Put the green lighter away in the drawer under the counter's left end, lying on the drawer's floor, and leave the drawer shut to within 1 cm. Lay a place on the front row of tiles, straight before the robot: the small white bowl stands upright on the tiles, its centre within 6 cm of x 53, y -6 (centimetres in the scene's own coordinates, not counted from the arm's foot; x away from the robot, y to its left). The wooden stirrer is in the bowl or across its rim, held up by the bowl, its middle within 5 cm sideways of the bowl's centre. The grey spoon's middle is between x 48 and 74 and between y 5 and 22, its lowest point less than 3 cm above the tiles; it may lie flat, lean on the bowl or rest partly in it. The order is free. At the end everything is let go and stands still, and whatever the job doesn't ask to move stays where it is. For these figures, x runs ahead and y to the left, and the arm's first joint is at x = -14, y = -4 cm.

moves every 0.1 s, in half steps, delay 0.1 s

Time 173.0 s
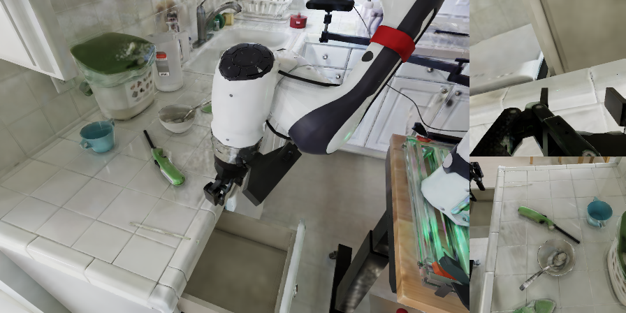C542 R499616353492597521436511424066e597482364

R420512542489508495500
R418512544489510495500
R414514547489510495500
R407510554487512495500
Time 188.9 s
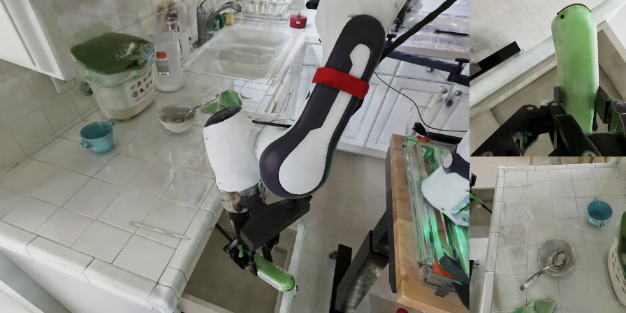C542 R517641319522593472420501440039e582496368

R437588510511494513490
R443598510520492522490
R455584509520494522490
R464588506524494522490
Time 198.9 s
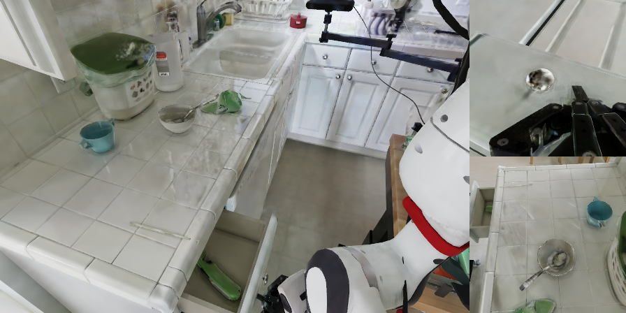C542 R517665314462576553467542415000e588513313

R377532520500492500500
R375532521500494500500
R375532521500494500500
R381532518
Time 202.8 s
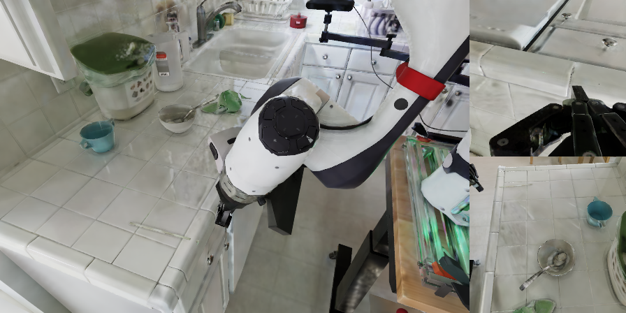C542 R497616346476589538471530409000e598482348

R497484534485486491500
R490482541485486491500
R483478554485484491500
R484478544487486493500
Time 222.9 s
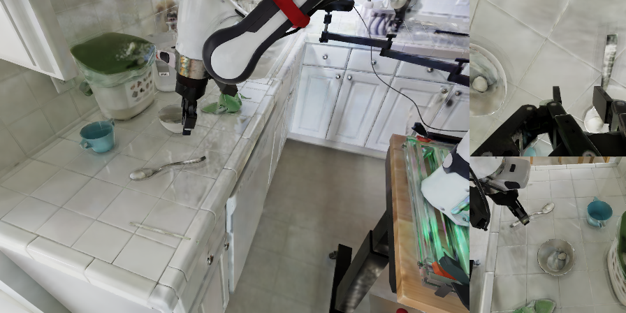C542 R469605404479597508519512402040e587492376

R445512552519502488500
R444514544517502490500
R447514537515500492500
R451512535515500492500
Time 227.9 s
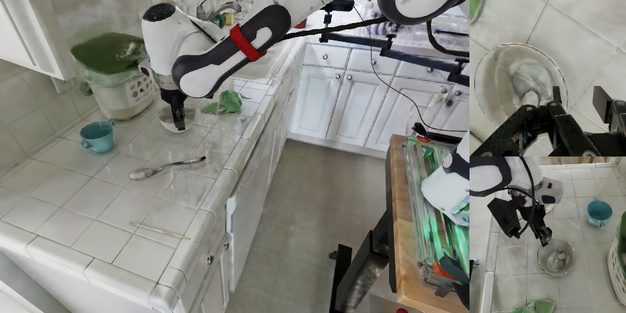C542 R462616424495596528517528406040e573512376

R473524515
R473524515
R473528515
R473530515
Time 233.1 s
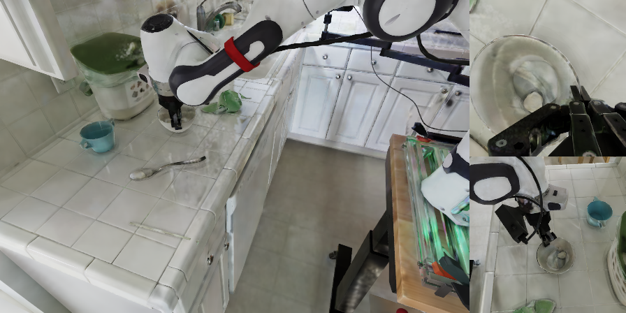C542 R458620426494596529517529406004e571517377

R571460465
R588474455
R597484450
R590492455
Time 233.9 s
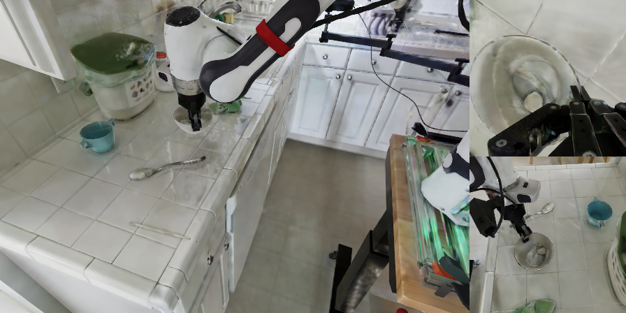C542 R475616417495596528520528406004e581498373

R587488465
R581490470502506502496
R568490475502506502496
R553498483502506502496
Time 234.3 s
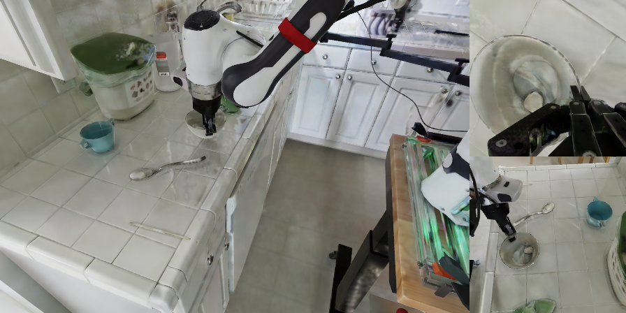C542 R485616411495596528520528406004e586492371

R539504490
R530508495
R524510498
R520506498
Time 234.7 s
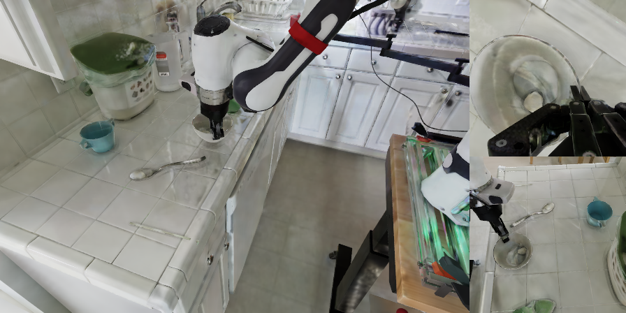C542 R490618409496596528520528406004e588490370

R516506498
R512506501
R508510501502504504496
R506508503
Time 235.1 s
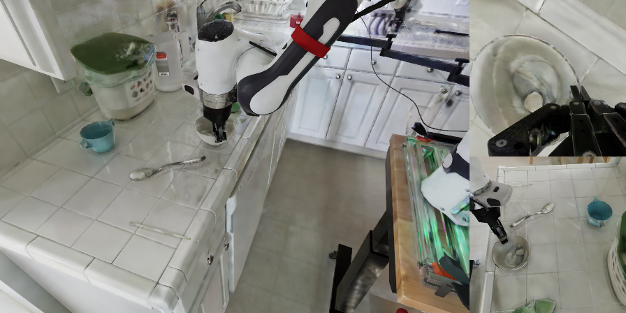C542 R491620409496596527520528406004e588490370

R504506504502504504496
R504504504502506504496
R502502504502506502496
R503502506502504502496
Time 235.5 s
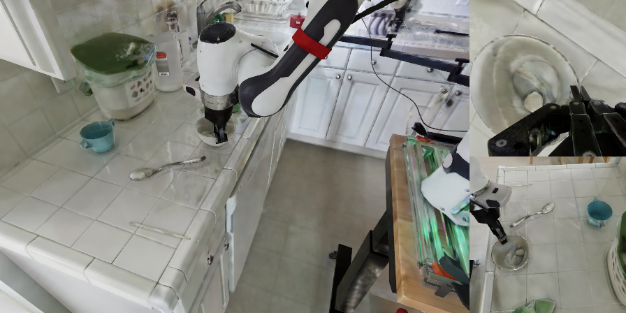C542 R492621409496596527520528406004e588490370

R503500506
R502502504
hold
hold
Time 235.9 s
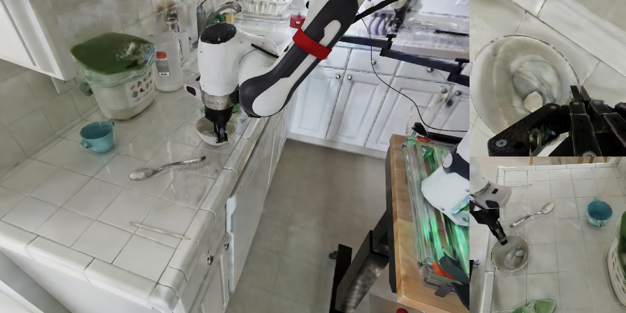C542 R492621409495596528518528406004e588490370

hold
R500496500500500500516
R500492502500500500516
R500492502500500500532
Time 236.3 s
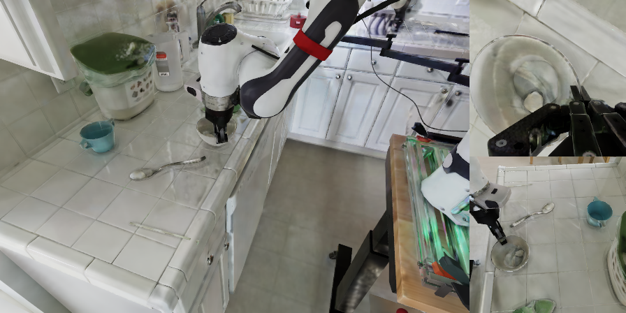C542 R492621409495596528518529406009e588490369

R500492500500500500521
R500494500500500500516
R500494500500500500505
R500494500
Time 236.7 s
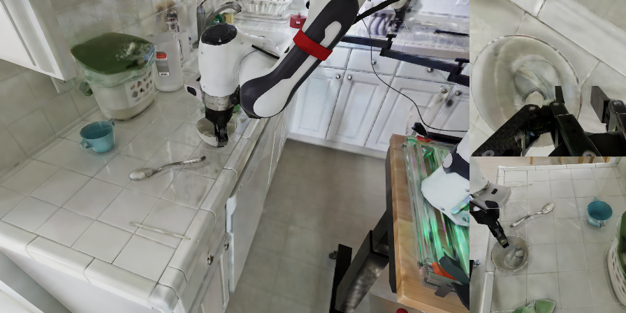C542 R492621409495596528518529406036e588490369

R500494500
R500494500
R500494500
R500494500
R500494500
R500494500
R503462488
R506428477
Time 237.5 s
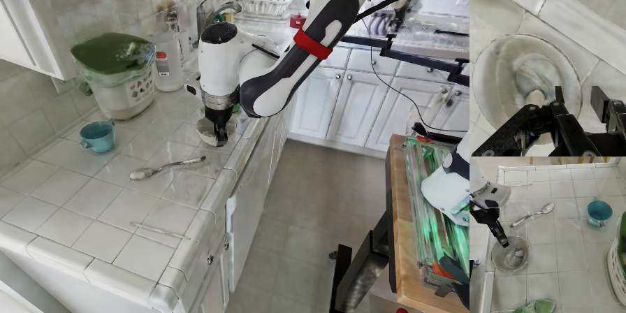C542 R492620409495596528517529406036e589489369

R501414448498506498500
R494410420494510499500
R484442401488514499500
R475476392484518500500
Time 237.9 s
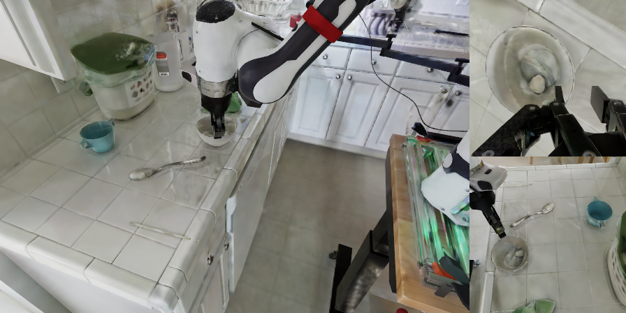C542 R491610406495595530516530406036e593485367

R467504393482520498500
R472518422484516498500
R464522425484516498500
R458528422482518498500
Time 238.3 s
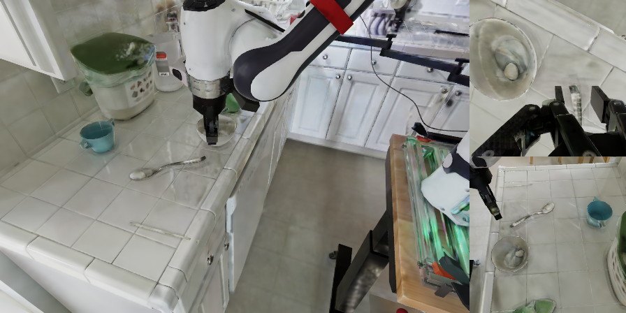C542 R488604390496597526508526404036e594483363

R451530408480520498500
R456530424484516498500
R454530418482516498500
R453528412482518498500
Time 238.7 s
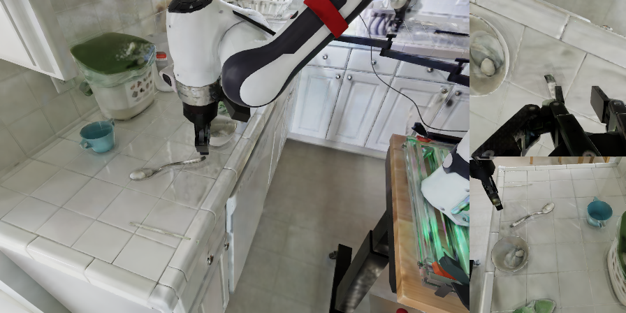C542 R484605380497598522501522402036e592486362

R450528403479520496500
R458526420481516496500
R455528416481516496500
R453530412480518498500
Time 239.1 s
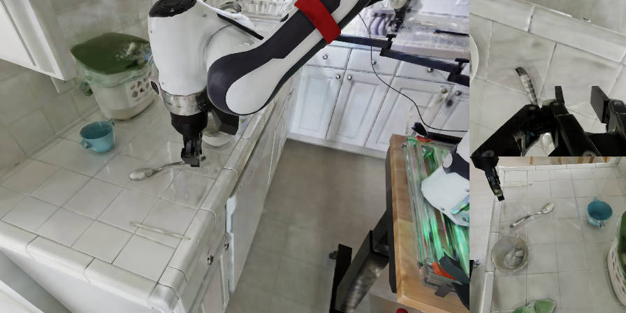C542 R480606370498599517493517402036e588488359

R450532403478522498500
R458530420482518498500
R457534416481516496500
R455538410481516496500
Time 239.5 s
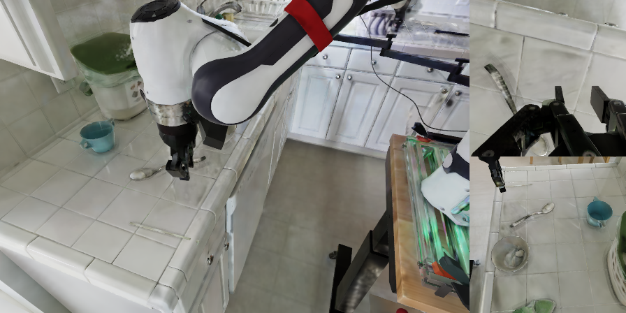C542 R475607360498599512485512402036e585492357

R454540404479516496500
R459538416482512498500
R462542423484510498506
R467540433483510496506
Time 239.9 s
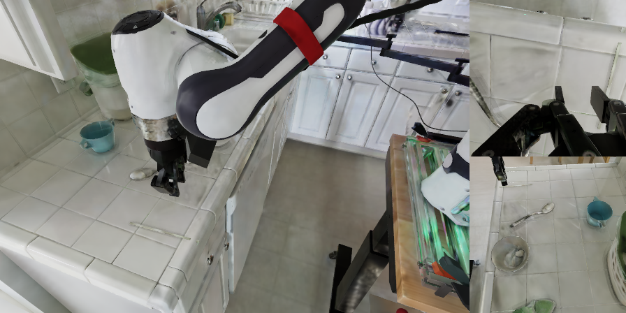C542 R471609349498600509479508402036e582496355

R470538439483510496506
R472536444485510495500
R477534448485508495500
R479532452485508495500
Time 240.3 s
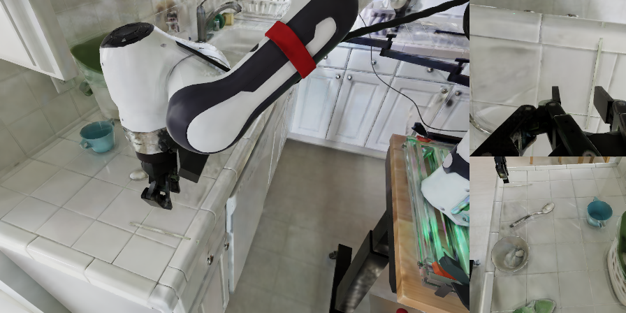C542 R468612344498600507476506403042e579500354

R481530454485506495500
R482528458485506495500
R484528457486506497500
R484528457486506497500
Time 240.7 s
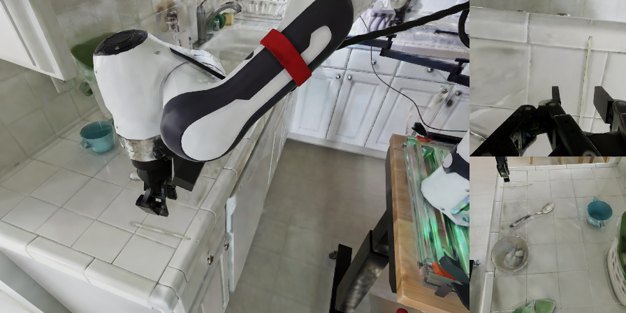C542 R467613341499600505474505403042e578502353

R486526463488506497500
R487524467488504497500
R487522471488504497500
R487522473487502495500
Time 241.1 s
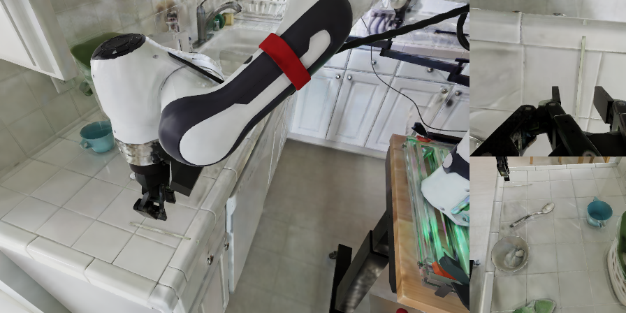C542 R466614339498600505473504404042e577503352

R489522475487502495500
R489522475487502495500
R490520479490502497500
R491514487494500499500
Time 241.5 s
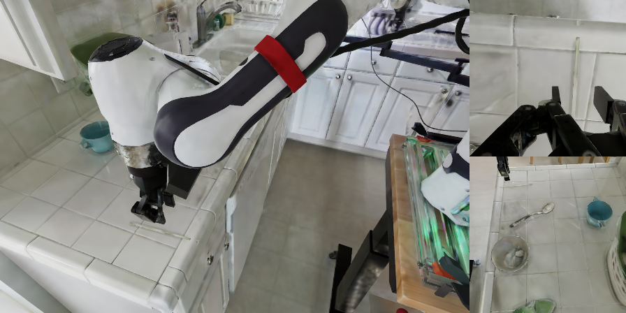C542 R466615337500600502472502404042e576504352

R495506494
hold
R502494502
R504492502
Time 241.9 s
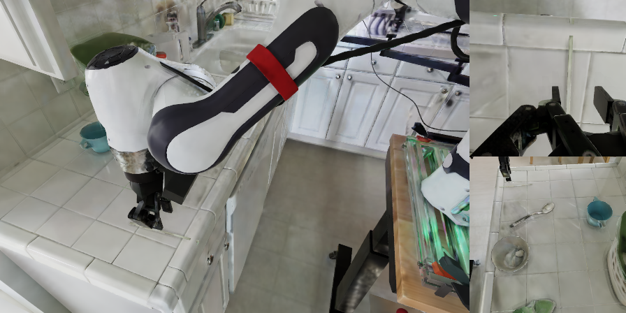C542 R464618335500600500472500404042e575507352

R504494504
R506496501
R506496501
R506496501
R506496501
R506496501
R506496501
R506496501
R506496501
R506498501
R506500501
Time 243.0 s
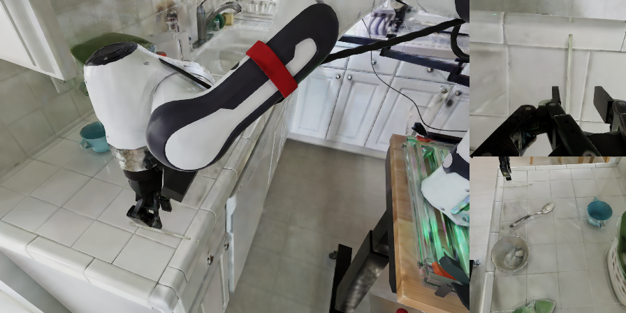C542 R464617335500600500472500404042e575507352

R506502501
R504502502
hold
hold
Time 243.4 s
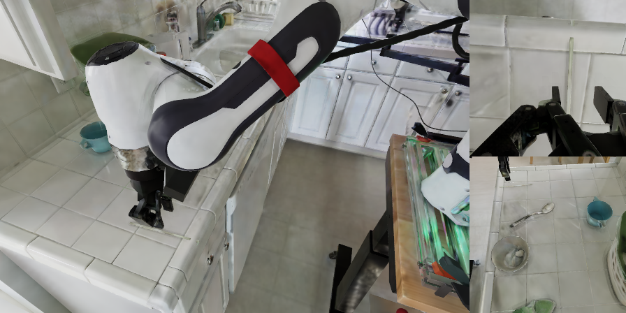C542 R465617336501600500472500404042e575506352

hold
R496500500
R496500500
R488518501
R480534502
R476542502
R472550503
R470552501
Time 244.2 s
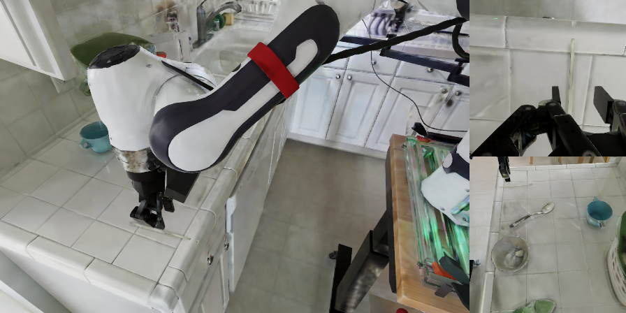C542 R465618336501600500472500404042e575507352

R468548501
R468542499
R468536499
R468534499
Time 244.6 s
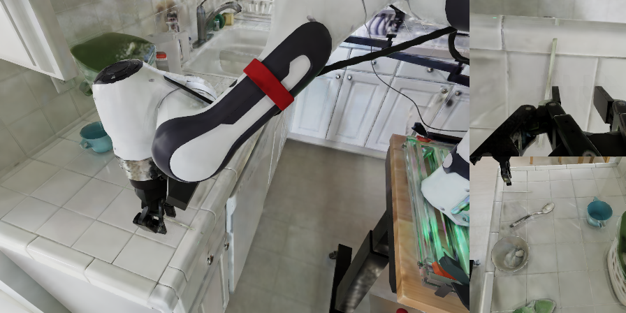C542 R465623336501600500472500404042e573509352

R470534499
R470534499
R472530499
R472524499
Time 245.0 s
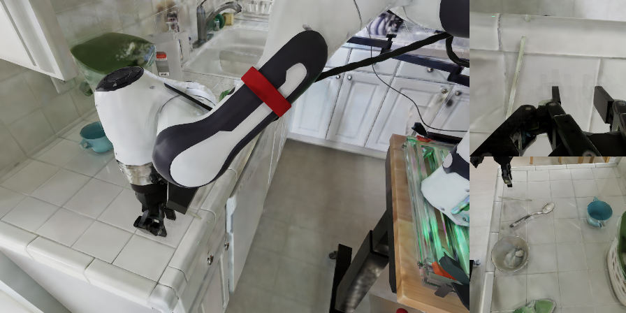C542 R465626336501600500472500404042e572511352

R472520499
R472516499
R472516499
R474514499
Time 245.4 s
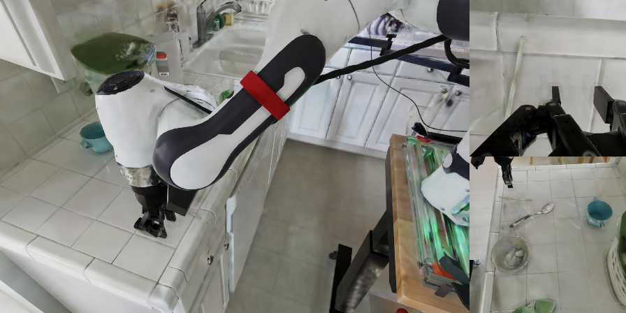C542 R465627336501600500471500404042e572512352

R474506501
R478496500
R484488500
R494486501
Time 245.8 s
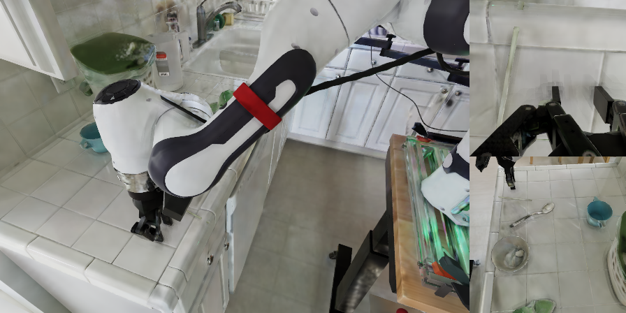C542 R462630336500600499472499404042e570516352

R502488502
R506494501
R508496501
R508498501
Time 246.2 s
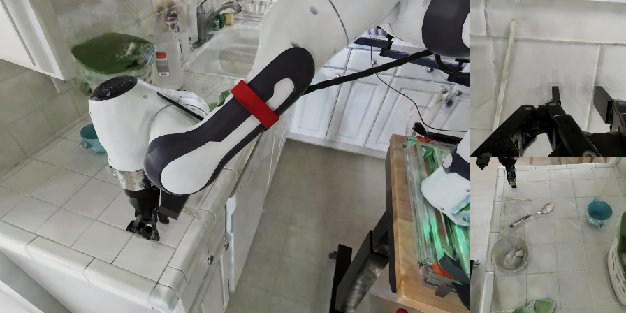C542 R460629336500600499472499404042e570516352

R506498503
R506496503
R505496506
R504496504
